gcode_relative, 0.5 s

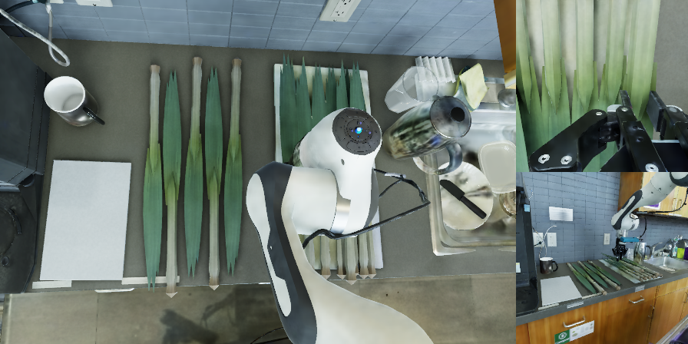R 591 -65 225, 0 2 -100, 13 99 2, 23. Camera 489 141 998, 15 -16 -97, -16 -98 14

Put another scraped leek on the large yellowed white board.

G91 G1 X-3.3 Y-59.4 Z-0.3 A0.2 B-0.1 C-0.8 S0.0
